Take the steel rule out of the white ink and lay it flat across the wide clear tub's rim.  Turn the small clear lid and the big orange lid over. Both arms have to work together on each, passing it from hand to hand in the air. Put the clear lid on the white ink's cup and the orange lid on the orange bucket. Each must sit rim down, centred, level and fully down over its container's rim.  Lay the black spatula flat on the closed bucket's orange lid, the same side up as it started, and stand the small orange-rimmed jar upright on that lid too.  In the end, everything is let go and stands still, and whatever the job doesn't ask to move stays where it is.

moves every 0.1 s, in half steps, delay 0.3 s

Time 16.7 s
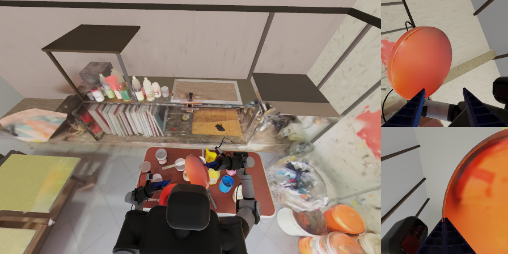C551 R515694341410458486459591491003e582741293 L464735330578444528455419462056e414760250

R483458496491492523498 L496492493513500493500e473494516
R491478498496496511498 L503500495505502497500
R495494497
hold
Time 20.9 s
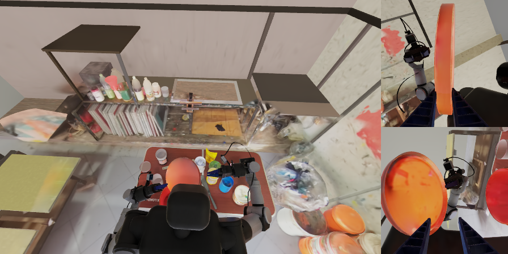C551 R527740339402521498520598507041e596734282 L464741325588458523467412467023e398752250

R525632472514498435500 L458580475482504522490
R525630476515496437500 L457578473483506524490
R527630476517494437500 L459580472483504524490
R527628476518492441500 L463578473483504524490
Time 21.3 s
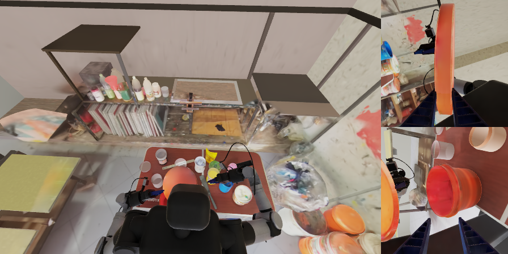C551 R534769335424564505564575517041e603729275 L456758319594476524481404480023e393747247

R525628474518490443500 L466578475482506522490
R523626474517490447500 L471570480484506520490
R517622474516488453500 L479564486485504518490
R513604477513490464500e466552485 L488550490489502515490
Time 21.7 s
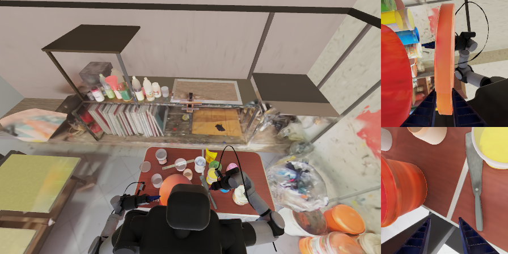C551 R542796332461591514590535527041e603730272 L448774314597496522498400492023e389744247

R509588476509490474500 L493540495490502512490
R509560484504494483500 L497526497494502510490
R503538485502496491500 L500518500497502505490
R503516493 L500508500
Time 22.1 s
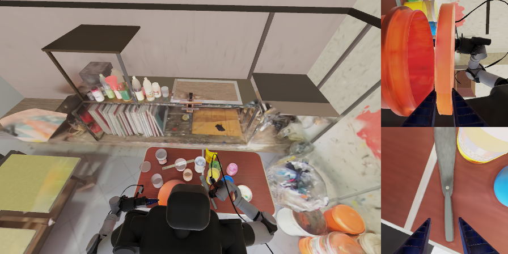C551 R546818329487596523593504537041e598737271 L445785312598509520509400501023e387742249

R500508492
R500502498
hold
L502502500498500502490
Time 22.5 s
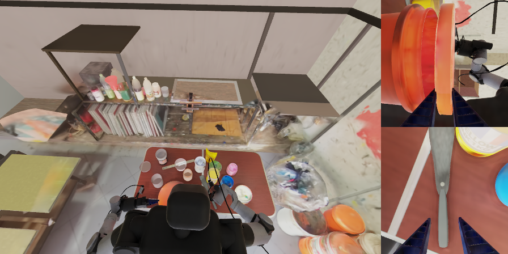C551 R546822328490597524592500538041e596740269 L445787312597512519511401502023e386742250

L504506499497500505490
L504506499496500509490
L504506499497500513490
L502504500499500515490
L498504500499500513490
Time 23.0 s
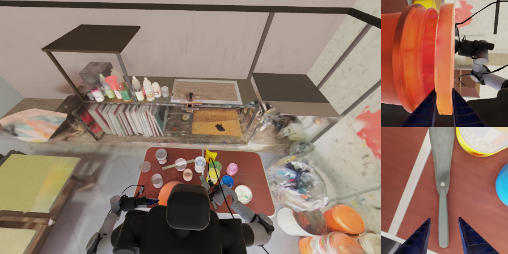C551 R546823328490597524592500538041e596740269 L445788312597515519515401504023e386741249

L494502499498500509490
L491500498
L491496498500500502514
L491492498500500500508
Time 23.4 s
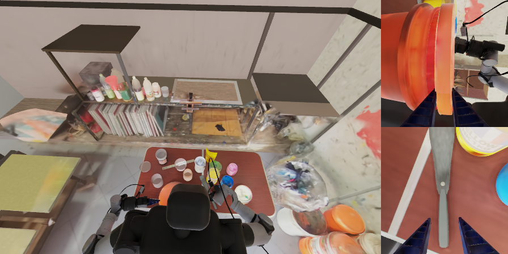C551 R546823327490597524592500538041e596740269 L445789312596523518523403505023e384739248

L494498499500500498506
L496508501501498496500
L500514502
L500510500499500496500
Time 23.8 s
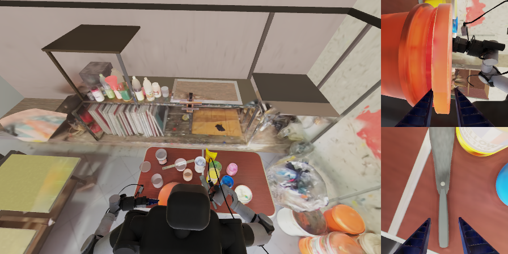C551 R546823327490597524592500538041e596740269 L444788311596523518523403505031e384738248

L500510500
L500512502501500496500
L500514500501500494500
L498510500
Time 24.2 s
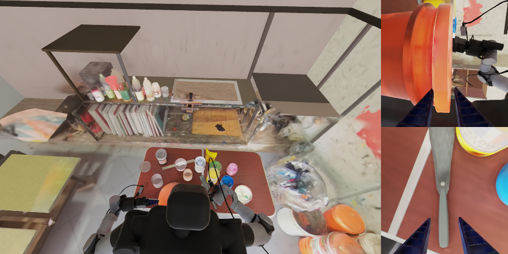C551 R546823327490597524592500538041e596740269 L443790312596520519520402504031e385740249

L500510502500498498500
L502510502501498496500
L502512500501500494500
L500508502
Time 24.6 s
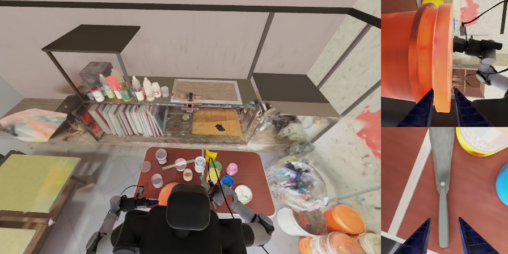C551 R546823327490597524592500538041e596740269 L444793312597517519516401503031e387743251

L500510502
L502512502501500496500
L504510501
L502510502
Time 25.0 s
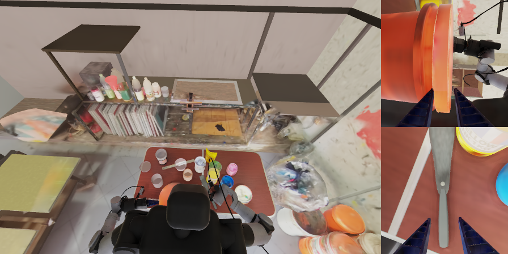C551 R546823327490597524592500538041e596740269 L444795312597514519514401503031e388744253

L500512500
L500510500
L500506500
hold
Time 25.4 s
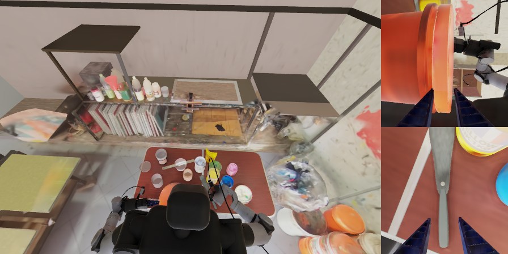C551 R546823327490597524592500538041e596740269 L444796312597512519512401502031e389746254

hold
hold
hold
R498514500 L487500497
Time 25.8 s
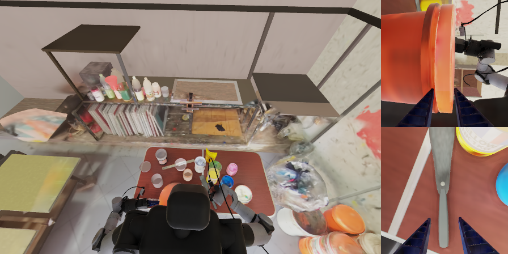C551 R546823327490597524592500538041e595741269 L444797312597512519512401502031e389746255

R496528501 L472500496
R494540501 L454494494
R493544506500502500500 L441486494497498505500
R495538507 L437494512483492526500
R495532507 L440504527473488545500
R498524509 L444516563474486559500
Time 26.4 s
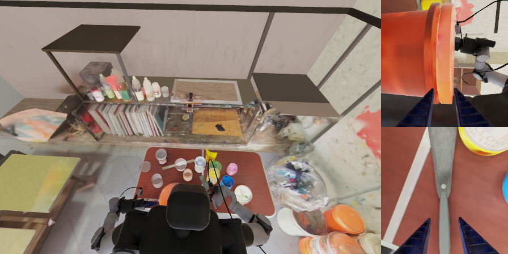C551 R545831328490597524593500537041e593743269 L434796311597517520516402506031e384741255

R497520507 L447530594476484569500
R499510506500500500460 L447534614486484569500
R499504504500500500460 L452536619492484567500
R497500505500500500473 L449538622496482566500
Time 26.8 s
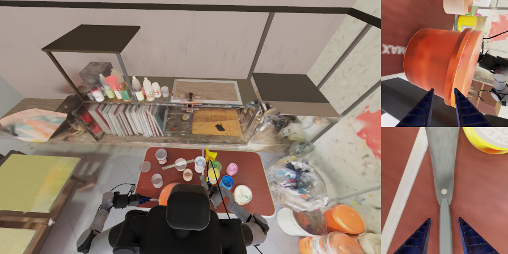C551 R545836329490597524593500537041e591745269 L423801323580556523550418528031e377730256

R497500503500498500486 L449536622500482566500
R498500500500498500486 L442536619502478565500
R500500500500500500486 L438532620506476564500
L435534615512470563500
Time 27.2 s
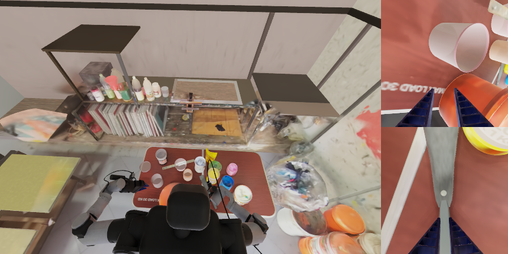C551 R545836330490597524593500537014e590746270 L410810348538588528578453542031e373722272

L434536611514464563500
L448532587513466550500
L459526573515470540500
L469522544510478526500
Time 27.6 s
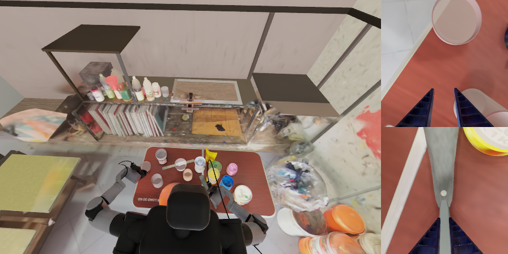C551 R545836330490597524593500537014e590746270 L394818372485592537580489559031e381727290

L485516526505486513500
L488506511501492506500
L497502503
hold
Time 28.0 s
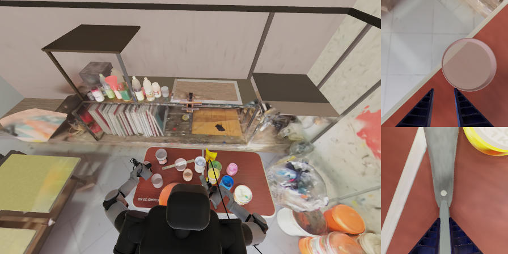C551 R545836330490597524593500537014e590746270 L388822383461583539570499571031e392736299

hold
hold
hold
R500478500500498500490
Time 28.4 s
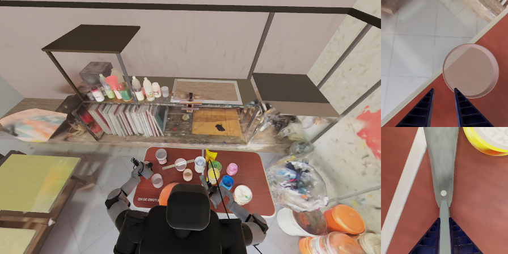C551 R545836330490597524593500537014e591744270 L387822383460583539569500572031e394737301

R500458500500494502490
R489416505505470515490
R479384505510446526490
R460368505516434527490
R439366501520428524490
R411380497522424518490
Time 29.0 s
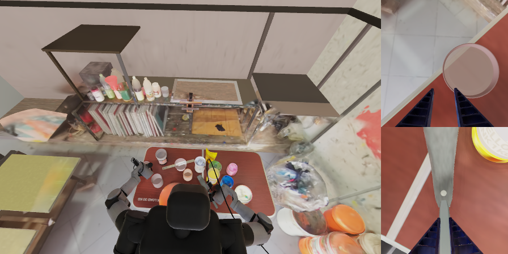C551 R543821328475594522582509556014e598737271 L387822383460583538569500572031e394737301

R399394496524424509490
R377418482520420498490
R369434480518420490490
R363450471515422482490
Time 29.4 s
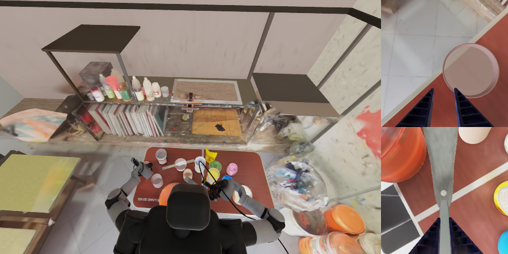C551 R526797327453587514540507591014e602726279 L387822383460583538569500572031e394737301

R367464464511424475490
R387476461507434474490
R408484465503446475490
R441492476500464482490
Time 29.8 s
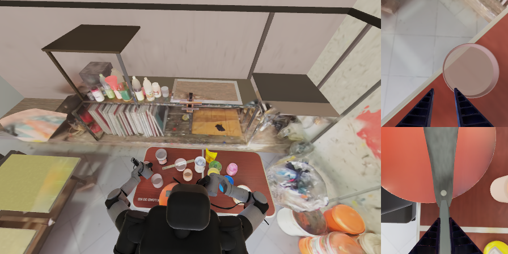C551 R499787321461592497485497599014e585729301 L387822383460583538569500572031e394737301

R462494486501478487490
R487500495501490494490e474474522
R493498497e497478513
R503500505
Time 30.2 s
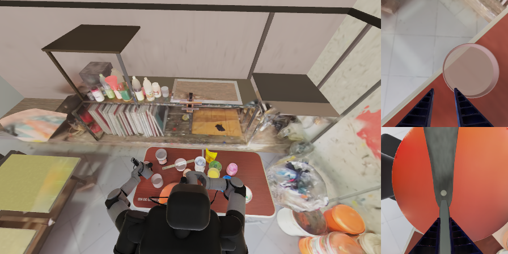C551 R485785315476596489458500591014e563727316 L387822383460583538569500572031e394737301

hold
hold
R500514500
R500528500
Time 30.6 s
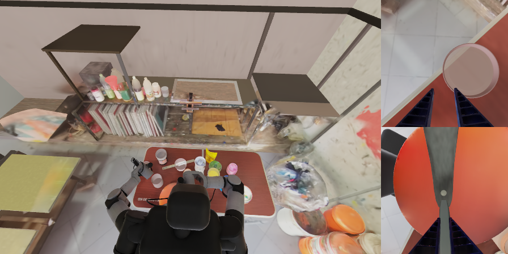C551 R484785315477597488457501590014e561725318 L387822383460583538569500572031e394737301

R502532500
R500526500e504498501
R500520498e502494502
R502518502
R502510502
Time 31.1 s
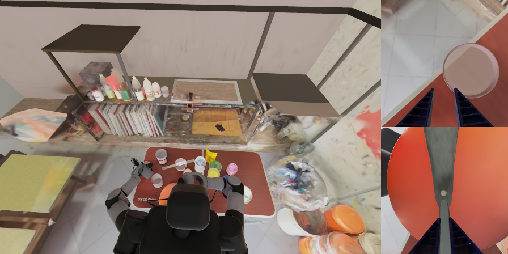C551 R484790315476596488456500590014e561726317 L387822383460583538569500572031e394737301

R502504500
hold
hold
R500500500500500500518 L493514506
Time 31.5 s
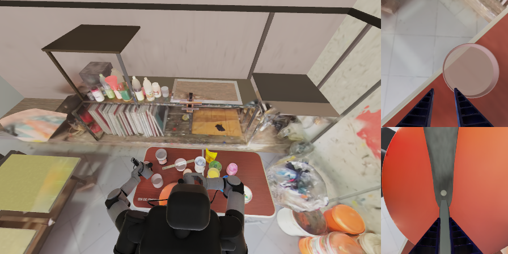C551 R484792315477597488457500590014e562726317 L387822383460583538569500572031e394737301

R500500500500500500518 L486526511
R500500500500500500514 L479540515
L474548520
R504482501 L475542518
R509466504 L478530513
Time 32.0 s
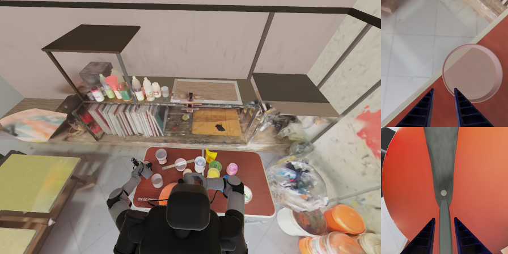C551 R484792315477597488457500590030e562726317 L386827385461583539570500572031e398738303

R512444510 L484524512
R515432511 L488522509
R510442510e510452518 L493510506500500502469
R506460509e507456515 L496502501500500502469
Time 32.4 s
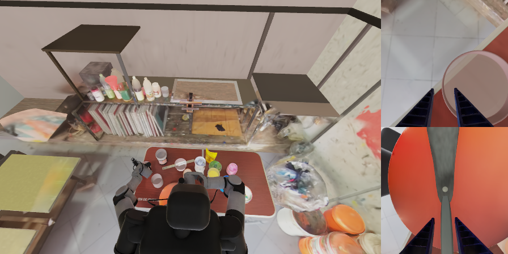C551 R486786315477597488456501590030e563723318 L382835388460583539570500572031e404740307

R503482505 L498500500502500500484
R500494502
hold
hold
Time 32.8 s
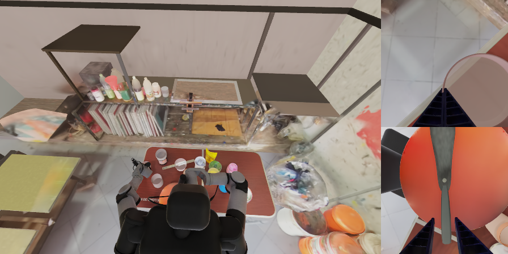C551 R488778316477597488456501590030e565716321 L381836389460583539569500572003e407740308

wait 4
R499496504498504502500 L500484500
R500492508497506507500 L500466500
R502482518493514514500 L506444501500498492499
R505474523488518519500 L516434499500498482499
